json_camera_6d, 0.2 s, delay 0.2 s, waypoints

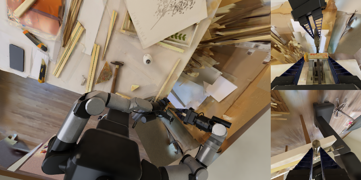R 303 154 881, -61 -30 74, -38 92 6, 22. L 225 117 860, 70 4 72, -43 82 37, 78. Camera 769, 1 41 -91
{"right": {"position": [0.303, 0.154, 0.881], "rotation": [0.698, 0.241, 0.675, -0.377, 0.924, 0.060], "gripper": 0.022}, "left": {"position": [0.225, 0.117, 0.860], "rotation": [0.578, 0.564, -0.590, -0.428, 0.825, 0.370], "gripper": 0.078}}

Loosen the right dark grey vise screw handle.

{"right": {"position": [0.303, 0.157, 0.881], "rotation": [0.746, -0.149, 0.648, -0.388, 0.694, 0.607], "gripper": 0.011}, "left": {"position": [0.225, 0.116, 0.860], "rotation": [0.575, 0.568, -0.589, -0.432, 0.822, 0.371], "gripper": 0.050}}
